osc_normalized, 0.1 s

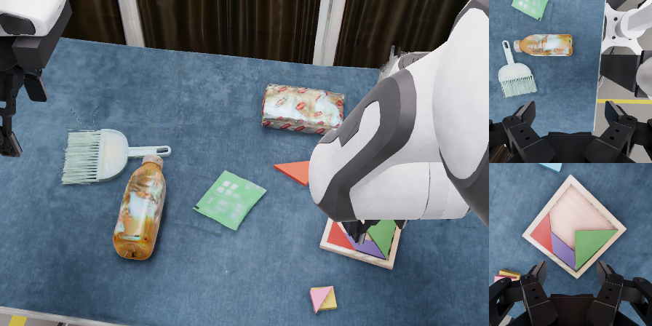R 385 -210 67, -1 -2 -100, 52 -86 1, 63. L 321 254 296, -4 -2 -100, -100 -5 4, 85. Camera -90 -79 820, 60 10 -80, 16 -99 0

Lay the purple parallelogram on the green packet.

[0.018, -0.013, -0.027, -0.003, 0.003, 0.081, -0.47, 0.000, 0.000, 0.000, 0.000, 0.000, 0.000, -1.00]
